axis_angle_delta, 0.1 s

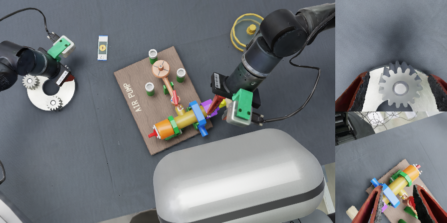R 274 -70 245, -37 52 -77, 48 82 32, 29. L 528 285 29, 11 -21 -97, -82 -57 3, 61. Camera 166 75 1037, 17 -5 -98, -26 -96 0

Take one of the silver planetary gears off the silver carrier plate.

right position: 0.0 0.0 0.0; gripper: 3.0
left position: 0.0 0.0 0.0; rotation: -0.66 0.65 -0.38 0.1; gripper: 5.6
